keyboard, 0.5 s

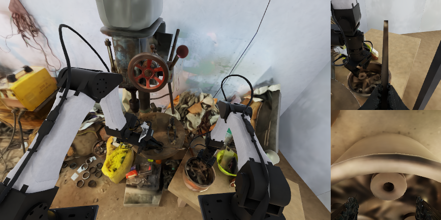R 297 801 405, 0 100 0, 77 0 -64, 53. L 2 518 339, 96 24 -16, -16 -1 -99, 7. Camera 915, 4 65 76, 100 -6 0

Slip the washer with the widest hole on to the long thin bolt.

R> f15 L> x7
